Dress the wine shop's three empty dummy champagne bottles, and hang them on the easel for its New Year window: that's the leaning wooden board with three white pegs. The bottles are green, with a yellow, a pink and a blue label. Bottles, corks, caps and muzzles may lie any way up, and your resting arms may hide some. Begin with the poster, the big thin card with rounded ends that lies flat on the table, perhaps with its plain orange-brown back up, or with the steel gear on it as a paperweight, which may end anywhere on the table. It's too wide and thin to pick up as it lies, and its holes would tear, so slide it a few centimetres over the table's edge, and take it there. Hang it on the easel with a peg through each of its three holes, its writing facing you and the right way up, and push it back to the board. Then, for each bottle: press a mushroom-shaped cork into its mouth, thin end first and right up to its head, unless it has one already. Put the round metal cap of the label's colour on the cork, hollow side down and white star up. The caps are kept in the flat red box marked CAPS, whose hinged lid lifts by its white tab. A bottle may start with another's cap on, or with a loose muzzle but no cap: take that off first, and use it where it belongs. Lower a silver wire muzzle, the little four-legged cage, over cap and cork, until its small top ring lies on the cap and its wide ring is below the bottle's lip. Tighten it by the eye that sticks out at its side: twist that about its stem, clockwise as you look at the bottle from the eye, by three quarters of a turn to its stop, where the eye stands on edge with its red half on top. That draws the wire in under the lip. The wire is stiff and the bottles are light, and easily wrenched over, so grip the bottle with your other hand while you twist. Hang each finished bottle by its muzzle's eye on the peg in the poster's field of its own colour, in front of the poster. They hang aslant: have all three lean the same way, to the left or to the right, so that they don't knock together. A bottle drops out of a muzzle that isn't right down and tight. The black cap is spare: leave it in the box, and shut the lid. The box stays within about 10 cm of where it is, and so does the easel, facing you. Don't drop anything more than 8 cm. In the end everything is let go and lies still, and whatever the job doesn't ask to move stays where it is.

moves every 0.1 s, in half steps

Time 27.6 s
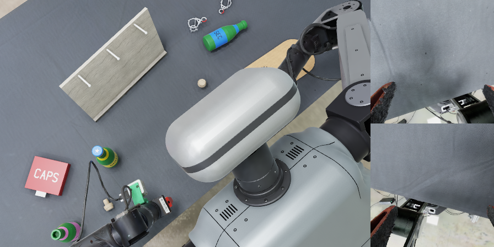C576 R553754303491597477568523570084 L483755250515597520587477544085

R500474500
R500446497
R508452535511502512478
R516474575525508523478
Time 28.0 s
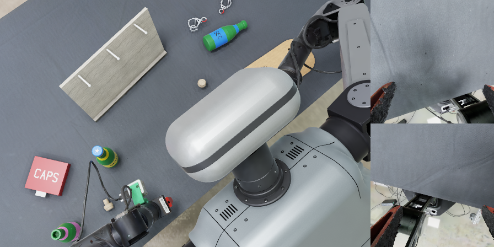C576 R552747306485597481568524570069 L483755250515597520587477544085

R540496602532518518489
R556508612534522509500
R562516615533520504500
R563518613533518501500
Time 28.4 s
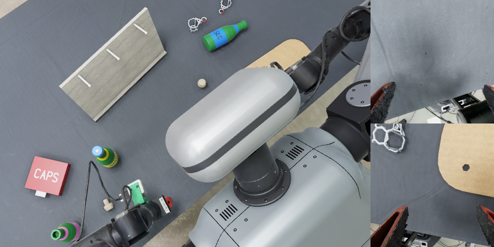C576 R559748328474596506573516567063 L483755250515597520587477544085

R562522615536516501500
R558524609534514502500
R550526587527510501500
R543528571523504500500
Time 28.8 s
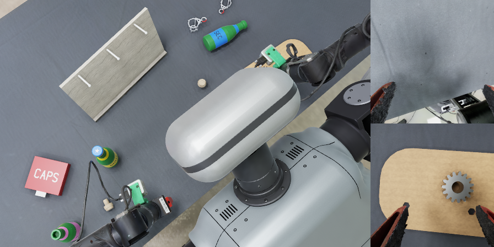C576 R566752349471591530578504563063 L483755250515597520587477544085

R526518534511500499500
R516510505
R504502495
R501500493
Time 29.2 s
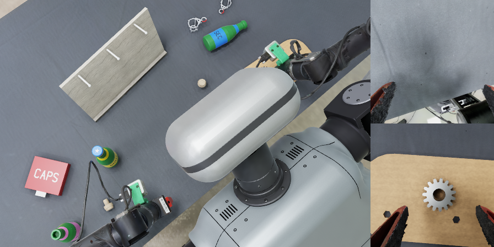C576 R569753353472590533578501562063 L483755250515597520587477544085

R499500494
R499502494
R499502494
R498500496
R498500499
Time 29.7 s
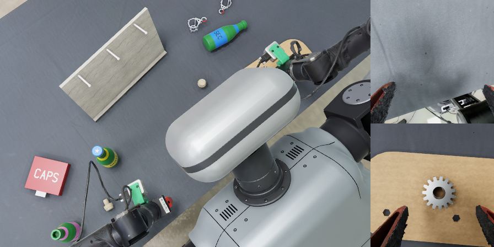C576 R569754352472590533578501562063 L483755250515597520587477544085

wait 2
R492516504
R484532510
R481542510
R481540508
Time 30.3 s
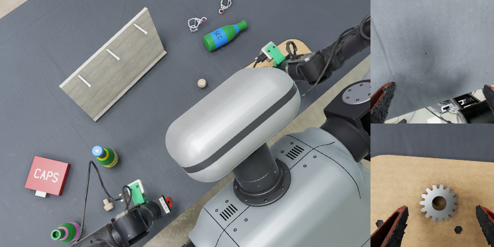C576 R568759354472590534578501562063 L483755250515597520587477544085

R485534506
R488530506
R492524504
R493518502
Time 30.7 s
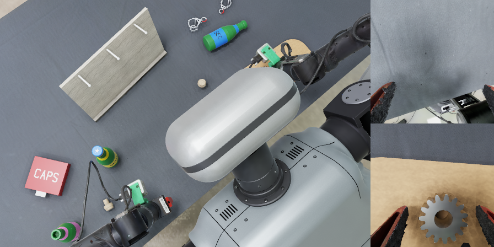C576 R566763356472590533578501562063 L483755250515597520587477544085

R496510502
R497506500
R497502500500500500460
R498502499500500500460
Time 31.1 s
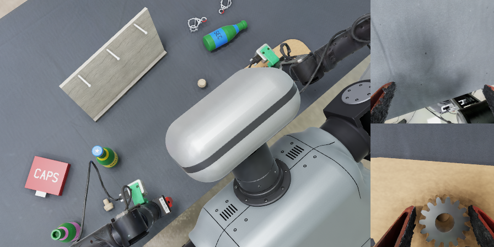C576 R566764356472590533578501562045 L483755250515597520587477544085

R498502499500500500460
R498502499500500500460
R498502499500500500460
R498502499500500500460
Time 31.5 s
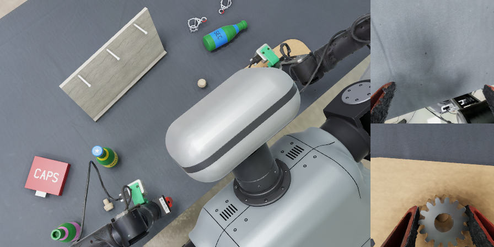C576 R566764356472590533578501562041 L483755250515597520587477544085

R498496499
R498490499
R499478502
R499468502
R499456507
R501450511
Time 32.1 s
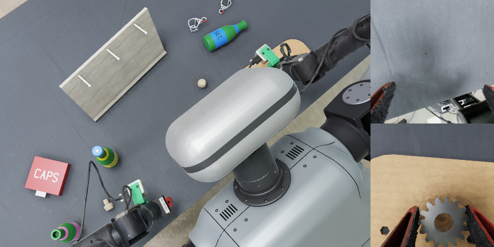C576 R565760353472591531578503563042 L483755250515597520587477544085

R501464514
R501480514
R502488510
R504492508
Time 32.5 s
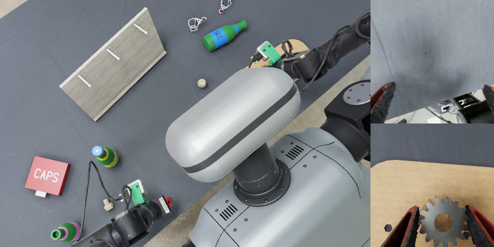C576 R565758354472591531578502563042 L483755250515597520587477544085

R504492508
R502492507
R501494506
R500496503
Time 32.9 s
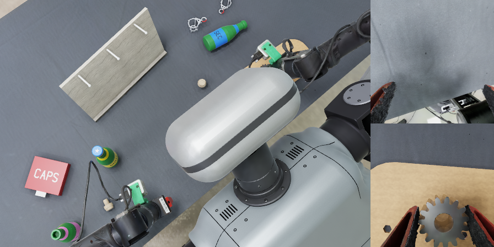C576 R565757355472590532578502563042 L483755250515597520587477544085

hold
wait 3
R504500527
R507500552503500497490
R512498590507502495490
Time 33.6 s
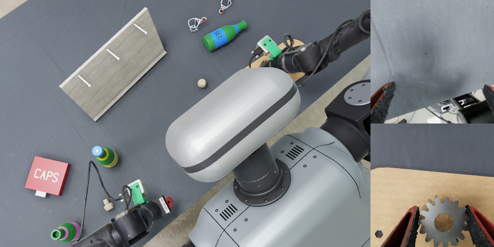C576 R566757360473591531577500564042 L483755250515597520587477544085

R514496607505502497490
R515492618506504499490
R515492621506506499490
R514492619504504501490
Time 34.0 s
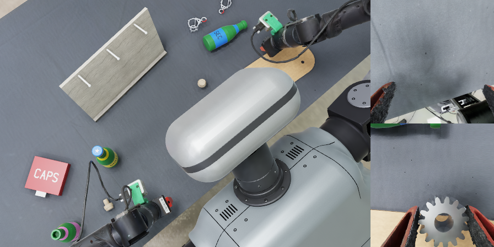C576 R569757381475591533577498564042 L483755250515597520587477544085

R512492618503504503490
R515494615503504505490
R513496614502504507490
R510502593498504506490
